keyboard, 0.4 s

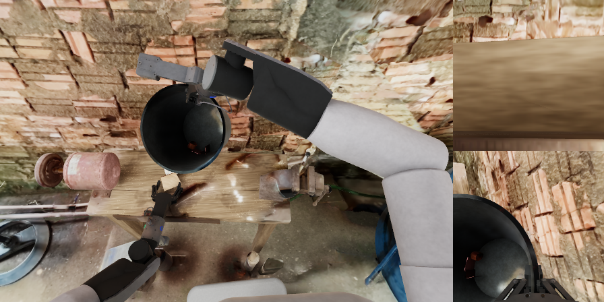R -100 450 495, -38 67 64, 26 -58 77, 6. L -214 812 376, 12 17 98, -99 0 12, 70. Camera 837, 0 84 54, 100 0 0

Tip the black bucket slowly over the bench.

R> d3 r1 w2 x6
